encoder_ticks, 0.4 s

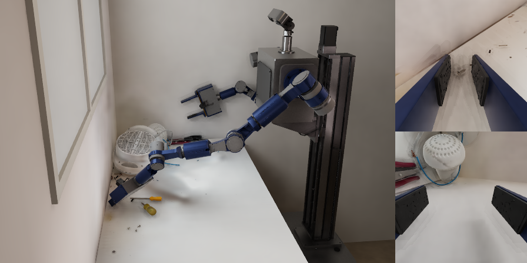R joints 79 -100 -70 -132 -158 -54 62, 394 -404 186, 94 -1 -35, 35 3 94, 86. L joints -138 -93 103 -31 -41 41 47, 728 243 18, 56 -45 -69, -63 -78 1, 26. Camera 557 1775 858, -10 -93 -34, -99 10 0
2943,906,1251,541,247,1439,2754,86,482,989,3222,1697,1580,2512,2588,26

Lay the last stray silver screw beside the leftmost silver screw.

2943,906,1251,541,247,1439,2754,86,474,990,3221,1714,1569,2507,2604,10
